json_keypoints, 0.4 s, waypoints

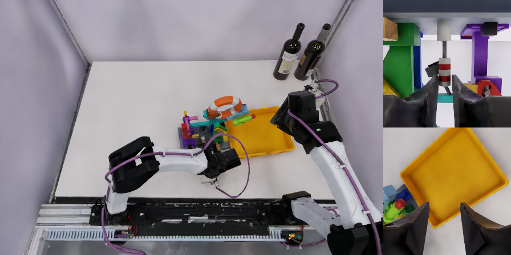R 274 -269 225, 72 -12 -68, -43 -85 -31, 41. L 265 -7 94, 71 11 -69, -16 99 0, 13. Camera -170 12 970, 49 3 -87, 1 -100 -3
{"right": {"points": [186.9, -254.8, 307.0, 286.8, -243.2, 234.6, 260.2, -295.2, 215.7]}, "left": {"points": [179.3, -20.1, 176.8, 262.3, 9.4, 93.6, 267.5, -23.5, 93.8]}}

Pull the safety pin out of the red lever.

{"right": {"points": [187.2, -254.0, 307.3, 287.0, -242.3, 234.8, 260.3, -294.7, 215.8]}, "left": {"points": [179.1, -21.2, 170.7, 262.8, 2.6, 87.5, 266.1, -17.1, 87.6]}}
